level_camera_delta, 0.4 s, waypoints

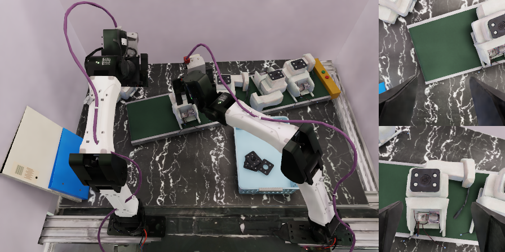R -32 758 627, -29 39 88, 95 -1 32, 89. L -216 675 594, 3 75 66, 100 0 -5, 65. Camera 968, -4 85 52, 100 5 0

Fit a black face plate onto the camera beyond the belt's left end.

R559476468495509501501 L543508482505525497499
